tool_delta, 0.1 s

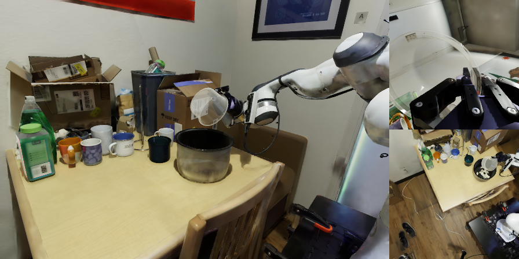R 72 130 810, -73 -46 -51, 16 -84 52, 8. Camera 456, 2 33 94, 100 -6 0

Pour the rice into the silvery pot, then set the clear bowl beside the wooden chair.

R489465575543507484492
